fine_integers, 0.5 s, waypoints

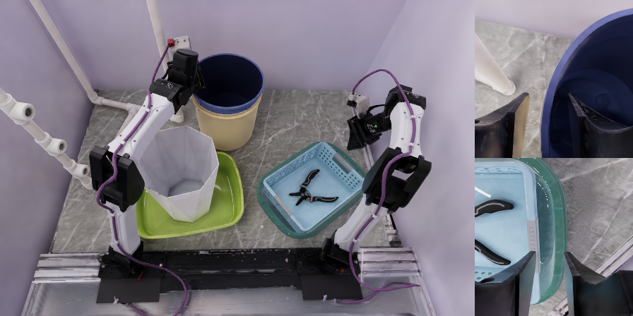R 355 -412 157, 28 38 -88, 57 -81 -17, 31. L 531 131 269, 89 3 -46, 12 -98 16, 40. Camera -170 16 954, 51 -4 -86, -2 -100 3
35457,-41159,15654,-26778,-7856,-5621,3082,53070,13075,26861,26096,2806,15904,3997

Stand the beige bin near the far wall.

35465,-41171,15655,-26778,-7856,-5621,3121,52685,13312,27770,25604,3087,16383,3974
